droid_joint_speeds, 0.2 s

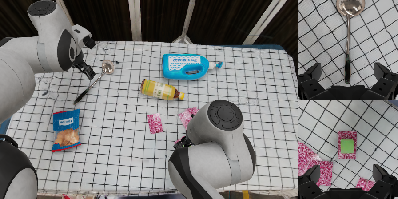R joints 15 -16 2 -162 1 147 117, 346 -143 142, 0 0 -100, -56 83 0, 85. L joints -8 20 13 -116 -6 136 -4, 597 292 141, -1 0 -100, -55 -84 0, 85. Camera 231 5 841, 35 1 -94, 6 -100 1

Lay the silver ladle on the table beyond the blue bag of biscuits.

done
